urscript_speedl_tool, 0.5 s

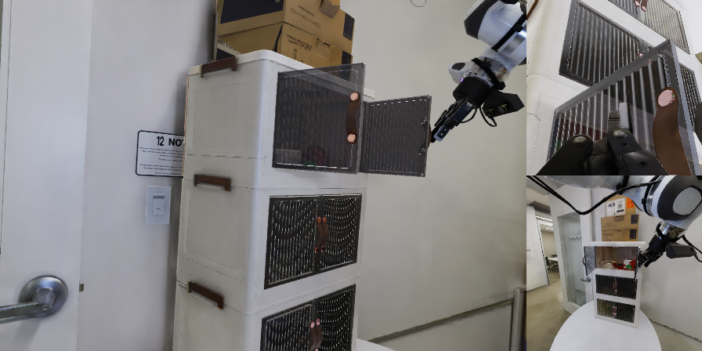R 431 -100 910, -57 82 8, -13 1 -99, 46. Camera 582, 0 3 100, 100 -6 0

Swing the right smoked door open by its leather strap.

speedl(in_tool([-0.001, -0.001, -0.001, 0.00, 0.00, 0.00]), a=5)
rq_move(123)
